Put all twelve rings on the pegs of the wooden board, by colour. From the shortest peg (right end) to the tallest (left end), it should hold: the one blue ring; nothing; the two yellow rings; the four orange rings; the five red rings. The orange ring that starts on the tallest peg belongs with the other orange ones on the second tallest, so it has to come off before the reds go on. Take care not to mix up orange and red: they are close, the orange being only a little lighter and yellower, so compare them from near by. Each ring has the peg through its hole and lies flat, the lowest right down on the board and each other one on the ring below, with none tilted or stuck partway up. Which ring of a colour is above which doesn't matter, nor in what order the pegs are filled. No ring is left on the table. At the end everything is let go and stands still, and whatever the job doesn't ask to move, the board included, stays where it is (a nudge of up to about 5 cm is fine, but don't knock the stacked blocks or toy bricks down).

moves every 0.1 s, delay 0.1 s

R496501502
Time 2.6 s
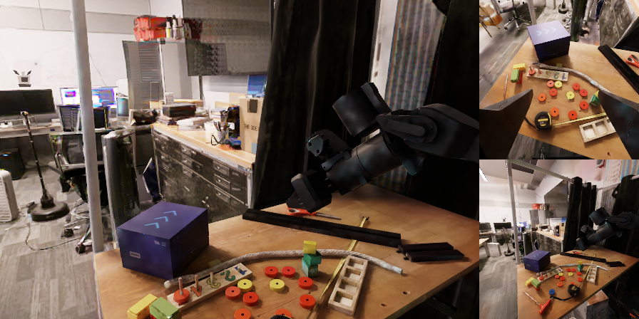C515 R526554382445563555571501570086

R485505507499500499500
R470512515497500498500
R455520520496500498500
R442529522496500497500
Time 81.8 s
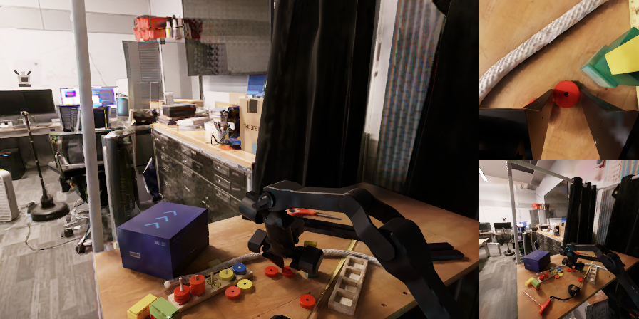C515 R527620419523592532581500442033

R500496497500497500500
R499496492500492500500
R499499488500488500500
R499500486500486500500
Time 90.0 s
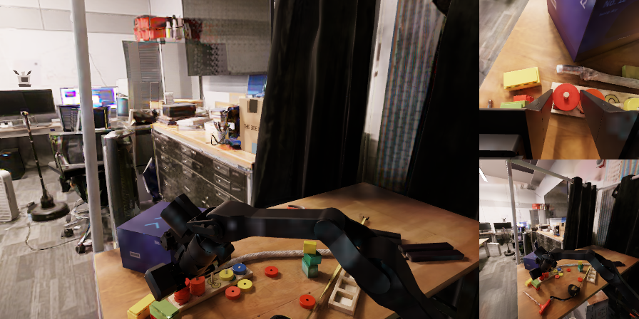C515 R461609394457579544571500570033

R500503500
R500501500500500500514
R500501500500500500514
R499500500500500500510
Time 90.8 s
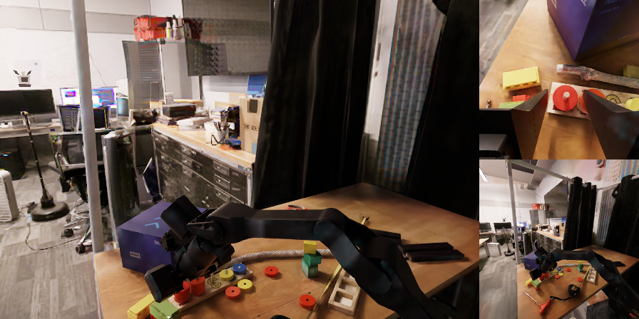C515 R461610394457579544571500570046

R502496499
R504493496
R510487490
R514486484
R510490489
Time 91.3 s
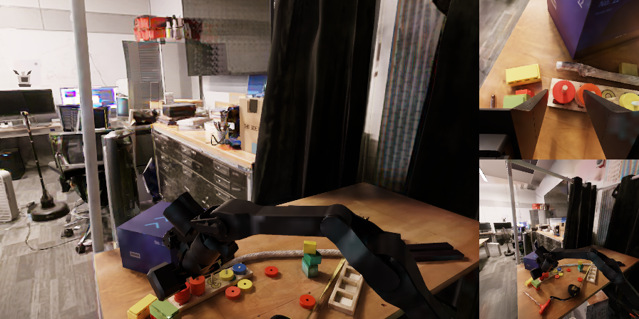C515 R464606391457579544571500571046

R503496497
hold
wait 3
R504501504
R515504512500501500500
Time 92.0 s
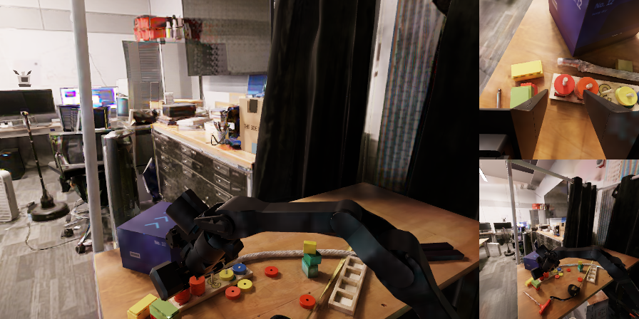C515 R466605391457579544571500570046

R530509523500503500500
R542511530500504500500
R551513531500505500500
R554514526500505500500
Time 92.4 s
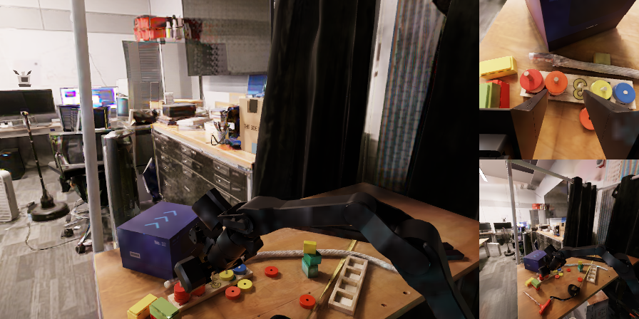C515 R481609402459579546575500566046

R551514521500504500500
R542512514500503500500
R526507507
R511502502
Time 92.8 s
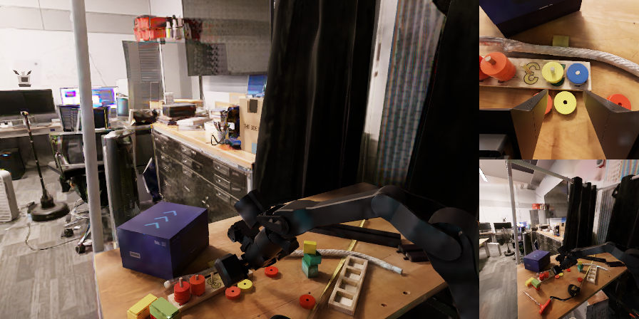C515 R498614408462579548578500563046

hold
hold
hold
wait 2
R500500500500500500460
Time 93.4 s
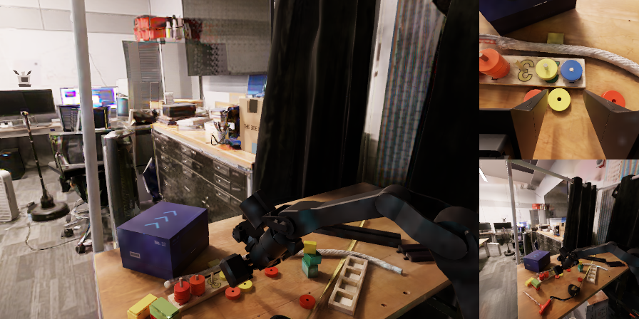C515 R498613408462579548578500563046

R500501500500500500460
R499501500500500500469
R499503500500501500491
R499506500
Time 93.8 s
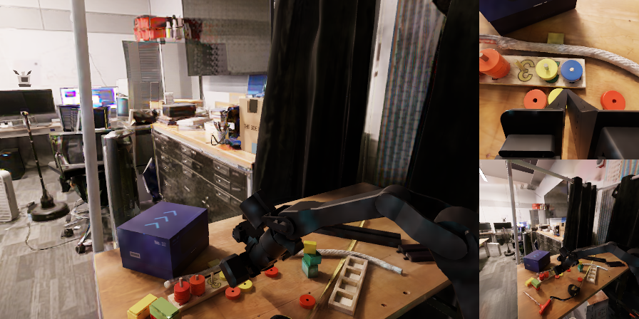C515 R498613408461579548578500563000

R500510500
R500511500
R500510500
R500509500
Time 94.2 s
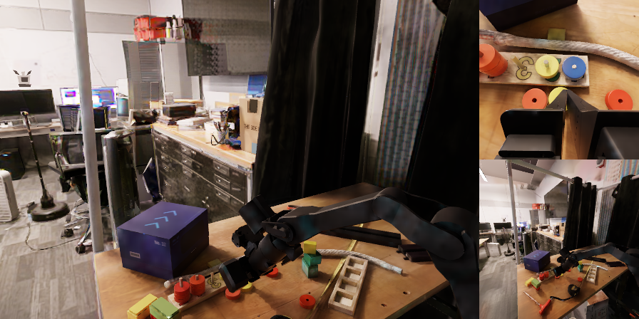C515 R498617408461578548578500562000

R501507500
R501506500
R501505501
R503503502
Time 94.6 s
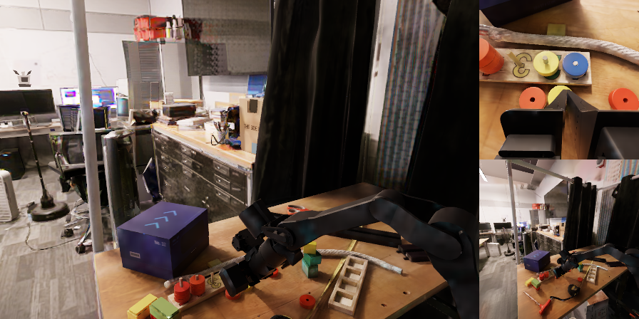C515 R498619408461578549578500562000

R506503503
R508503504
R510503504
R510503504
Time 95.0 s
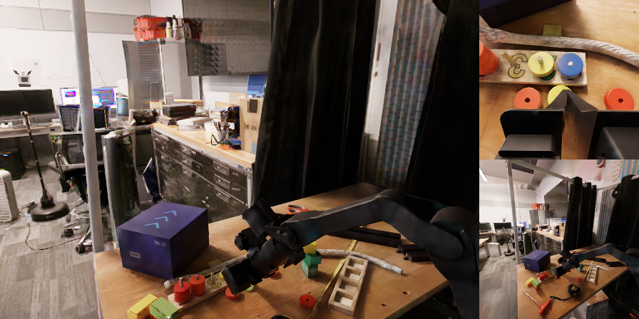C515 R500619410461578549578500562000

R509503504
R507503504
R505500502
R503495500
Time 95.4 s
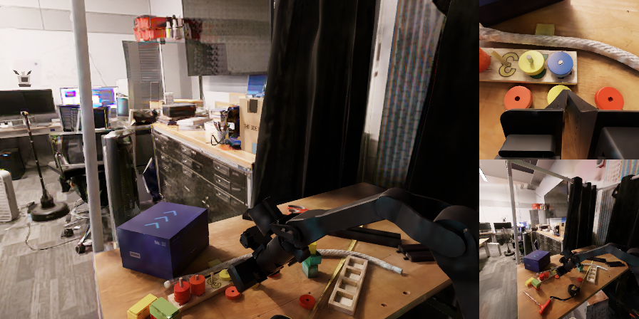C515 R503619411461578549578500562000

R501491500
R501488500
R500487500500500500540
R501488500500500500540
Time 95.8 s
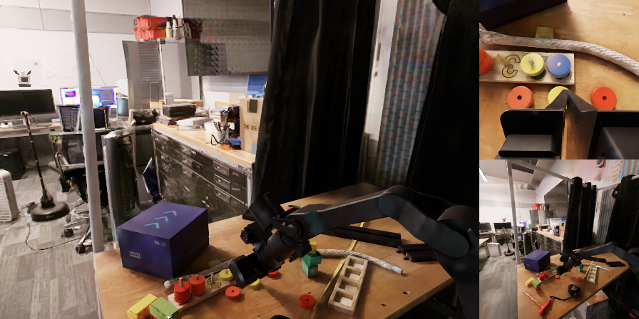C515 R503614411462579548578500562019

R500493501500500500538
R500497501500500500517
hold
hold
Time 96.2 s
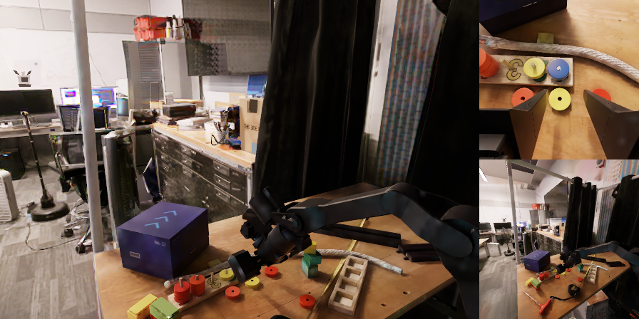C515 R503613411462579548578500562047

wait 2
R497502497502498501500
R494503493503496502500
R495504495503497502500
R498503499
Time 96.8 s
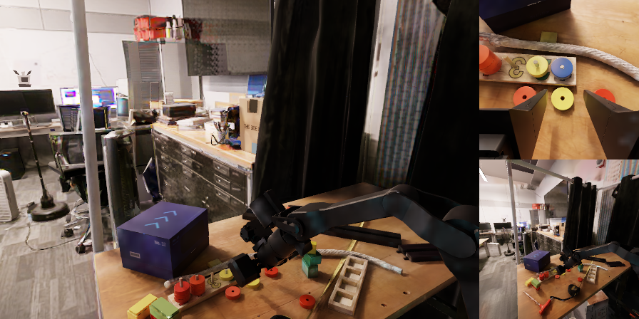C515 R502614410458576549576500565047

R500508500
R501512500
R501511500
R500509500
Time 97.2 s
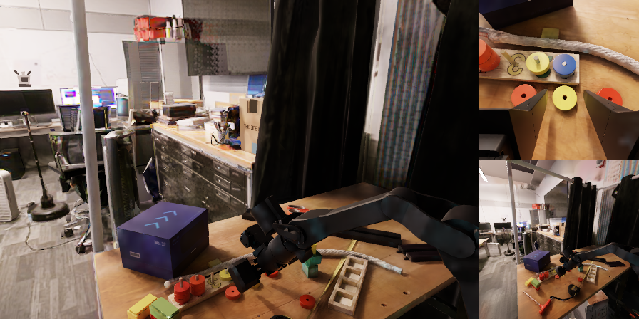C515 R502618410458576550576500565047

R500508500
R500507501
R500505500
R500502500500500500481
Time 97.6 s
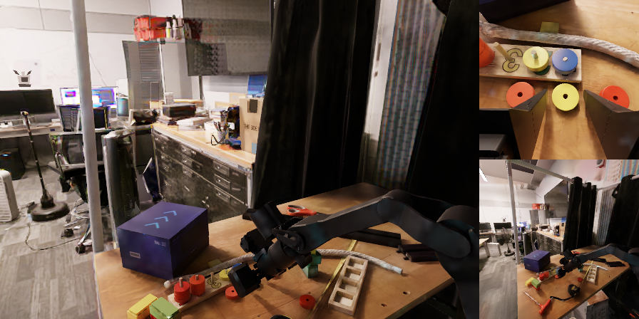C515 R502620410458576550576500565047

R501501500500501500481
R500500500500500500493
R500501500500500500495
R500500500500500500495
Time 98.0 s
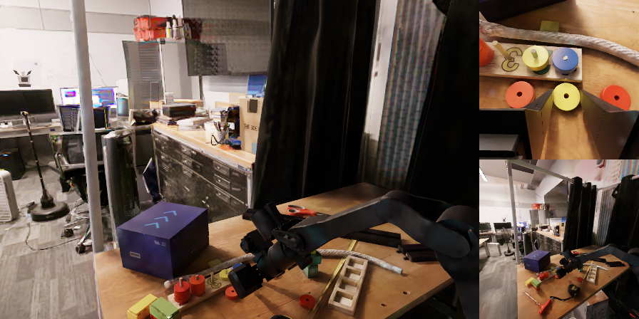C515 R502620410458576550576500565033

R500501500499500500495
R500495500500500500505
R500492500
R498481501
R496473501
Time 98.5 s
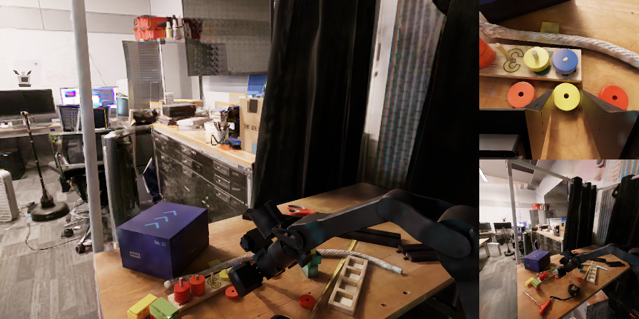C515 R502617410458577549576500565033

R496480501
R499493500
hold
hold
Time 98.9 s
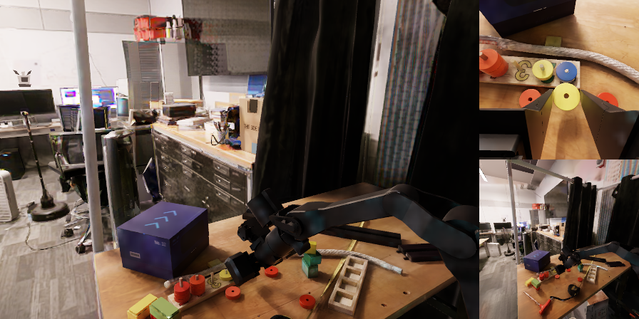C515 R500612409458576549576500565033

hold
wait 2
R491497503
R471493506
R456491506500499500500
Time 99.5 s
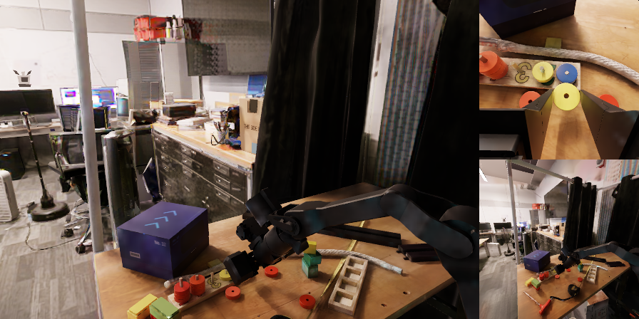C515 R496611411458576550576500565033

R462493503
R483497502
R497501501
hold
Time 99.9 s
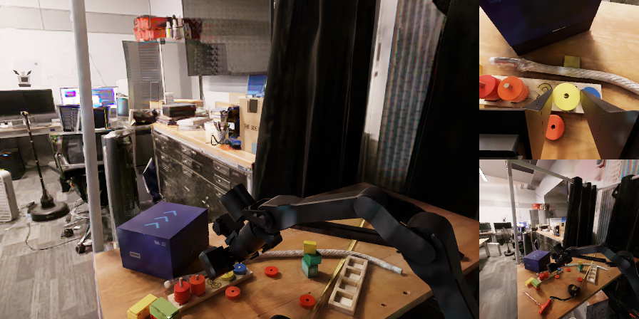C515 R486610411458576549576500566033

hold
hold
R499502501
R498503503
R498503503
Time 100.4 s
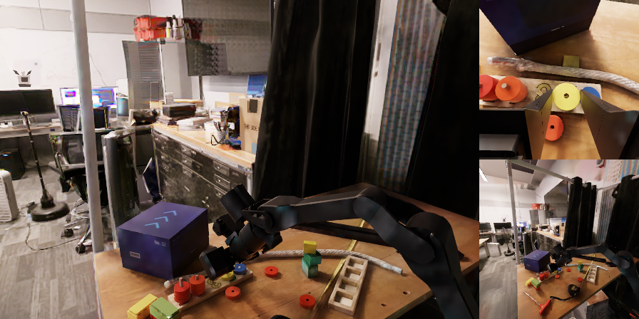C515 R486610412458576549576499565033

R498502503
R499502502
R499504500
R500504500
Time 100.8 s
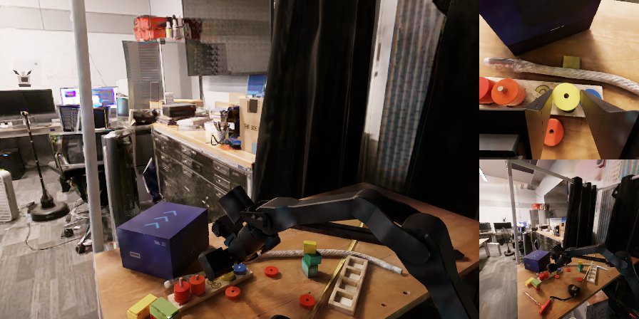C515 R486611413458576549576499565033

R500505500
R500505500
R500505500
R500505500
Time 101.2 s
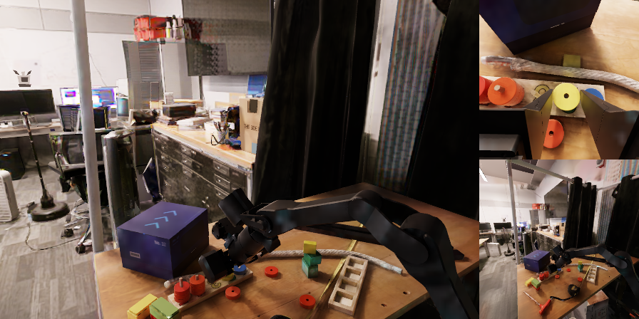C515 R485613413458576549576499565033

R500505500
R500502500
hold
hold
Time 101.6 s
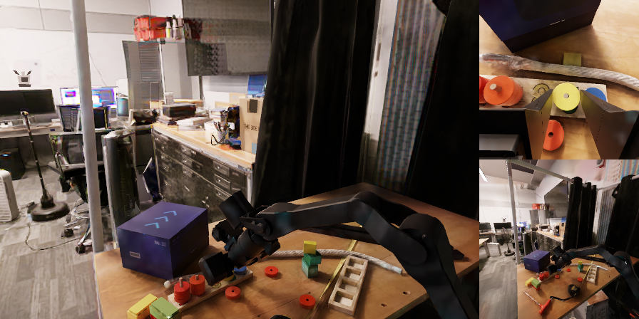C515 R485614413458576549576499565033

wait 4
R500501500500500500514
R500500499500500500514
R500499500500500500509
hold
hold
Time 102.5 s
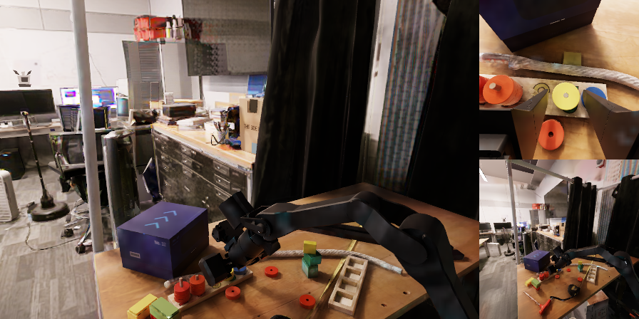C515 R485614413458576549576499565045

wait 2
R501497498
R503492497
R506491494
R507492491
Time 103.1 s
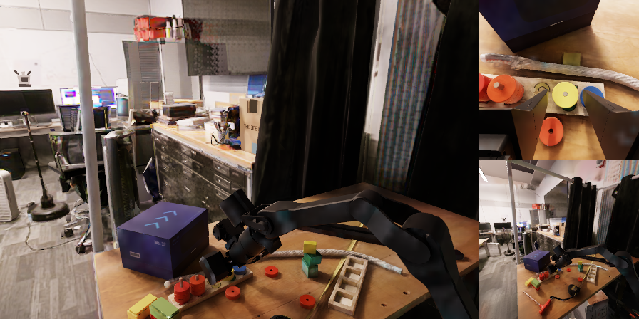C515 R487612412458576549576499565045

R504496494
R502499498
hold
hold
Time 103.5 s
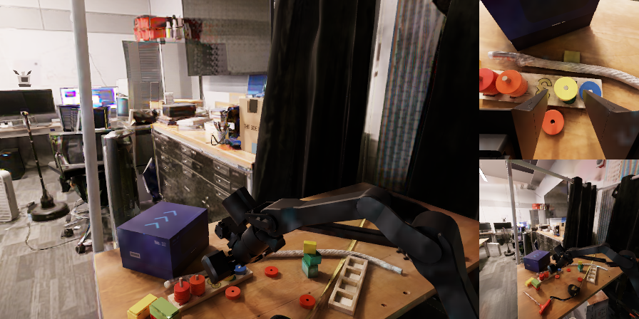C515 R488611410458576549575499566045

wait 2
R501503494
R503509480500498500500
R505514470500497500500
R504512474500497500500
R503506488
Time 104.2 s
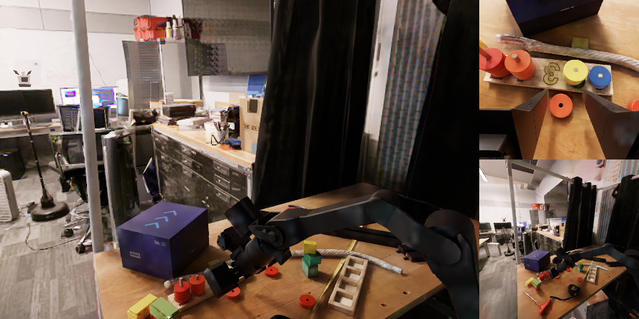C515 R489615400457577547573499568045

R502501498
hold
hold
hold
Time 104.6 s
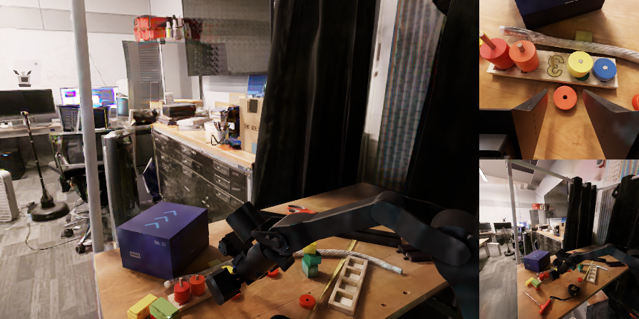C515 R490615400456576547573499568045

hold
R500505501
R500510501
R499512501
R499511500
R500507500
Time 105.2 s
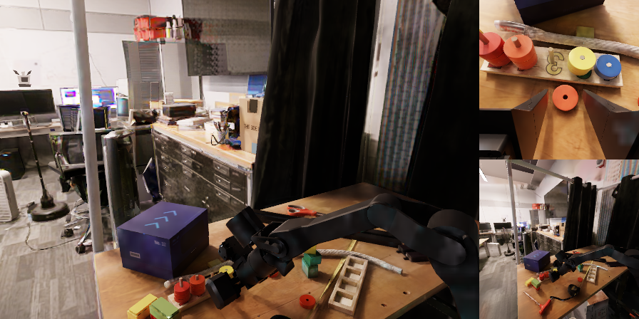C515 R490619400456576548573499568045

R500505500
R500503500500499500483
R500502500499499500483
R499500500500500500493
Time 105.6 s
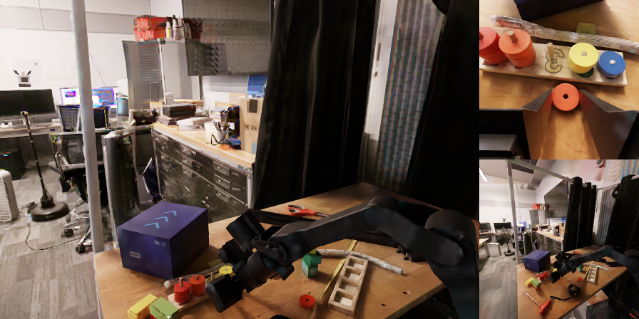C515 R490620400456576548573499568033

R499500500500500500495
R499500499500500500495
R500500499500500500495
R500497500500500500505
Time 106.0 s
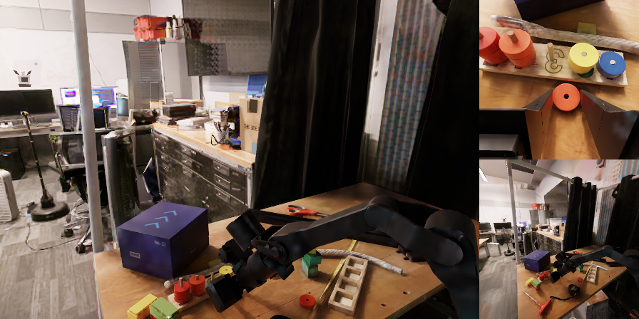C515 R490620400456576547573499568033

R500492500
R497480500
R494473500
R492473500
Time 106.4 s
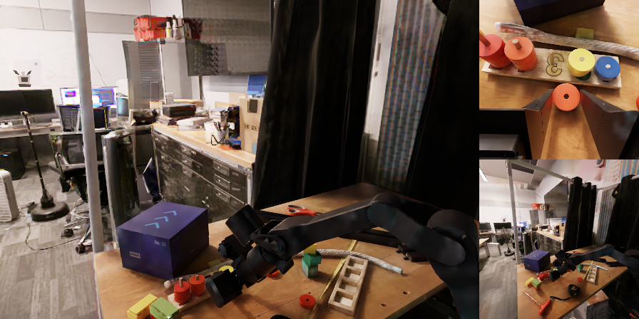C515 R489614400456577547573499568033

R490477500
R494487500
R498496500
hold
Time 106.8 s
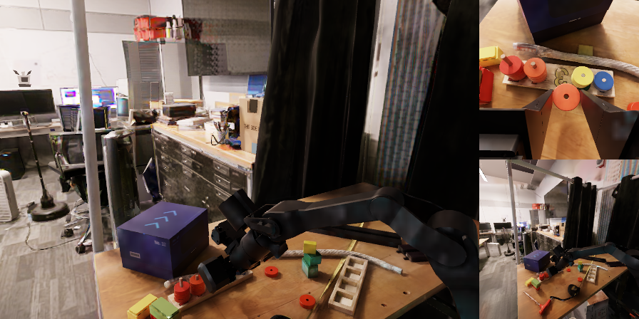C515 R486609400456576547573500569033

hold
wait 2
R496498501
R486495501500501500500
R475492502
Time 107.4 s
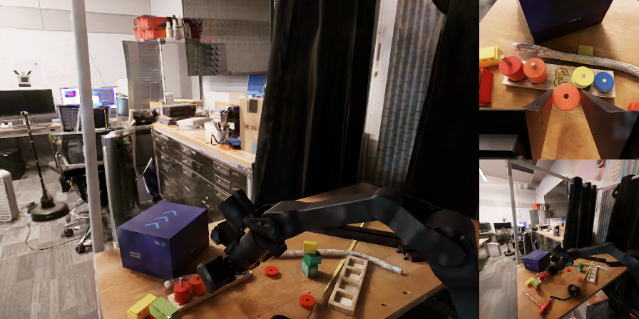C515 R484608401456576548573499568033

R467491500499502500500
R468492500500503501500
R472494498
R482496498
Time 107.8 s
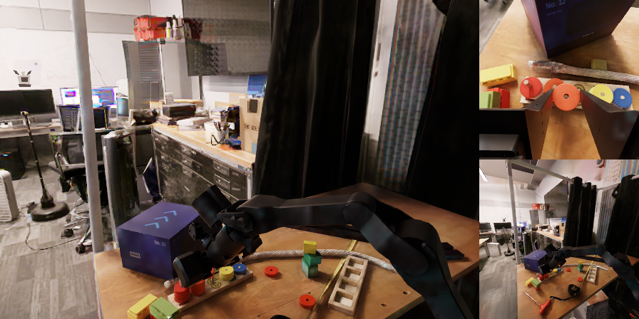C515 R472605400457576549575500566033

R493498499
hold
hold
hold
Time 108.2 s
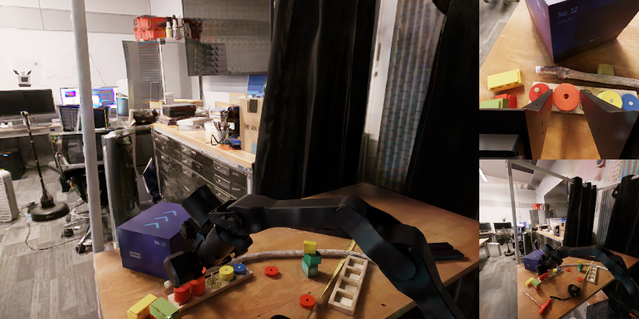C515 R470605400457576549575500566033

hold
R499500501
R497502501
R497502502
R497502503
R498503501
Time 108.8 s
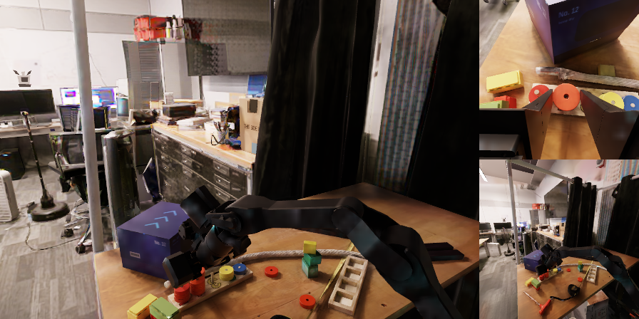C515 R469606400457576549575500566033

R500503501
R500505500
R500506500
R500504500
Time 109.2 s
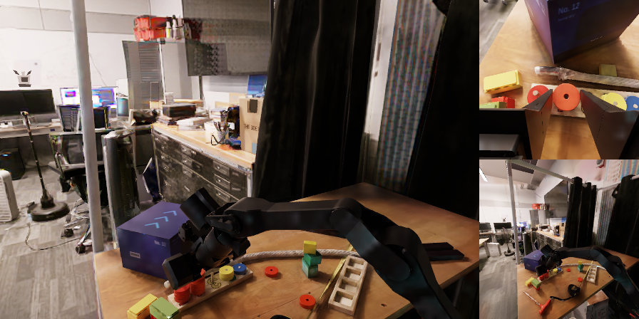C515 R469607400457576549575500566033

R500504500
R500505500
R500504500
hold
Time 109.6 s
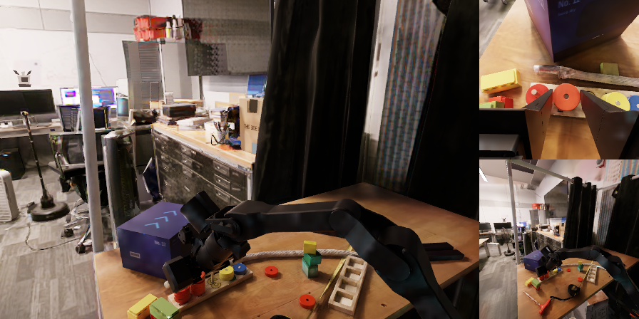C515 R469609400457576549575500566033

hold
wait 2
R500500500500501500514
R500499500500501500514
R500500500500500500510
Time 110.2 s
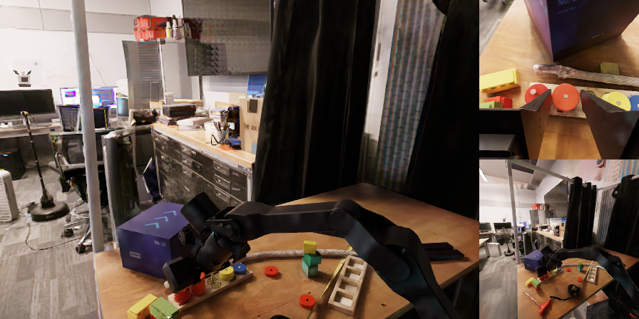C515 R469609401458576549576500565050

hold
hold
hold
hold
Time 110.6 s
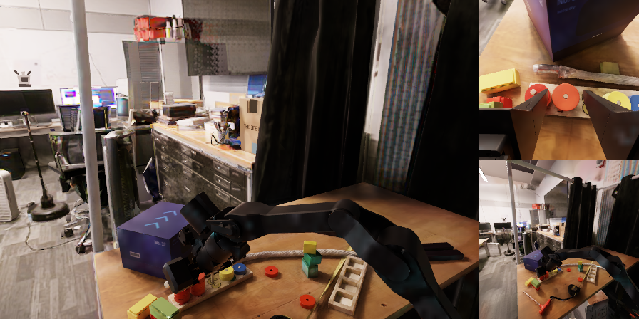C515 R469609401458576549576500565046

R502496498
R504492496
R509487490
R513486484
R509492488
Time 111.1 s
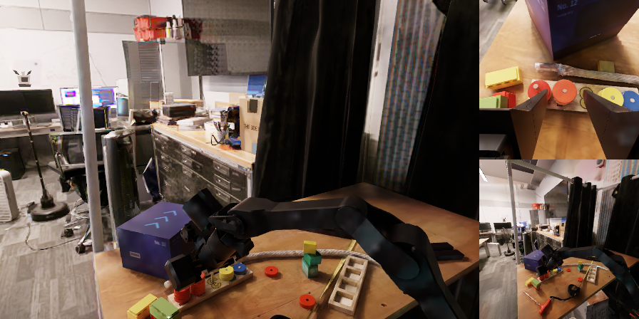C515 R472605397458576549575500566046

R503497496
hold
hold
hold
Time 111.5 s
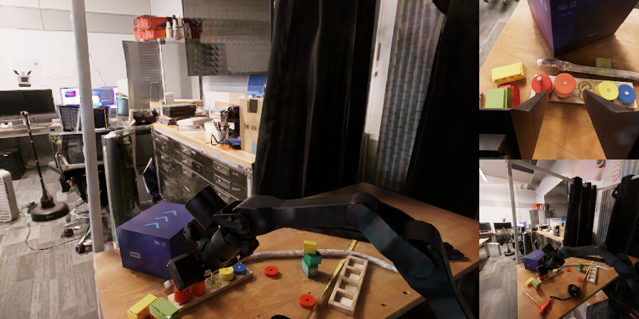C515 R473604396457576549575500566046

hold
R511504510499506500500
R541513532499519499500
R577523553498534499500
R599528557499542500500
R597525545500539500500
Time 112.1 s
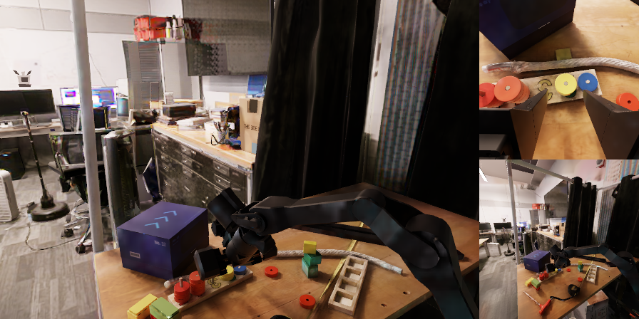C515 R499611414480577560595500531046

R567515526501526500500
R529506509501511500500
R505500501
hold
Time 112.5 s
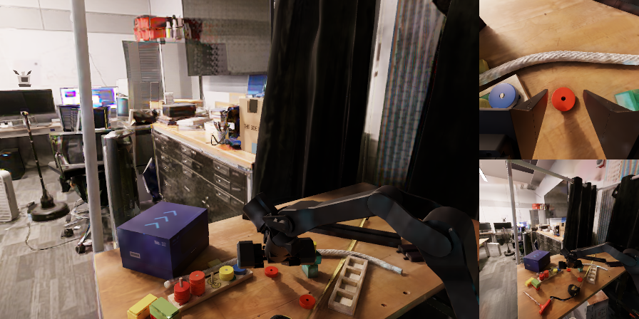C515 R515615420495577564600500508046

hold
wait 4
R500505500
R500510500
R500512500
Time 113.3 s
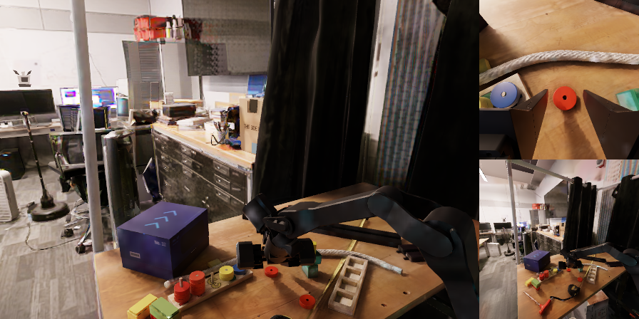C515 R515617420494576564600500509046

R500511500
R500508500
R500505500
R500503500500500500481
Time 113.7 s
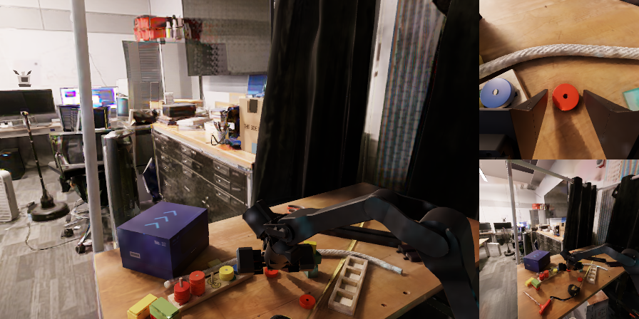C515 R515620420495576564600500509046

R500501500500500500481
R500501500500500500493
R500501500500500500495
R500501500500500500495
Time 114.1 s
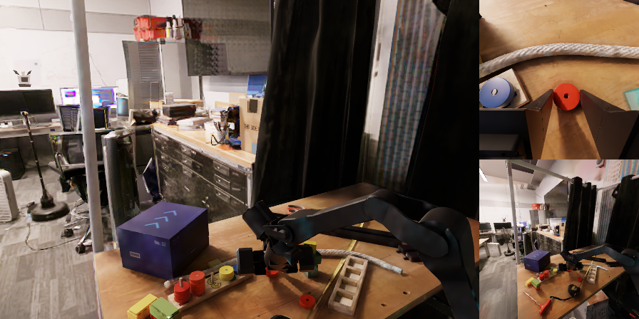C515 R515620420494576564600500508033

R500501500499500500495
R500496500499500500505
R500491500
R500482500
R500475500
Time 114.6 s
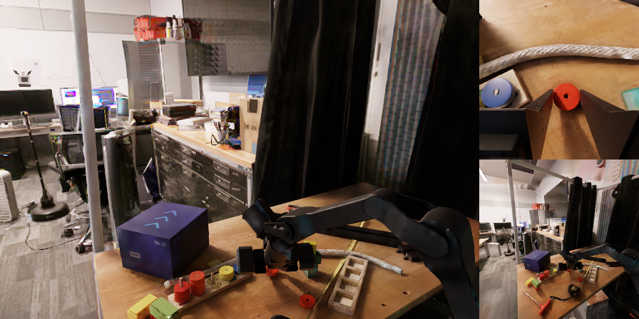C515 R515617420495577564600500509033

R500475500
R500477500
R500487500
R500495501
